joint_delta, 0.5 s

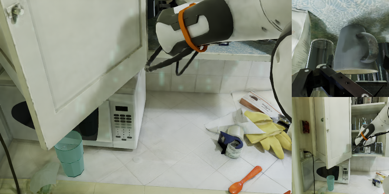R joints -33 -16 9 -135 -11 170 16, 586 -250 452, 67 -38 -64, 50 87 0, 83. Camera -36 308 802, 64 -46 -61, -58 -81 0

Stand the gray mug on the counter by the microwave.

R498500501497497509502446
